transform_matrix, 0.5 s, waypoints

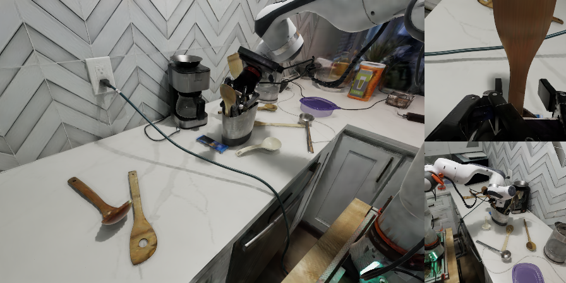R 543 132 176, -15 80 -59, 91 34 24, 44. Camera 59 598 465, 65 -54 -54, -61 -79 5
matrix: -0.394 0.908 -0.146 0.543 0.497 0.343 0.797 0.132 0.773 0.241 -0.586 0.176; gripper: 0.044

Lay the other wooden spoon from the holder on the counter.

matrix: -0.397 0.909 -0.124 0.539 0.509 0.331 0.794 0.134 0.764 0.252 -0.594 0.174
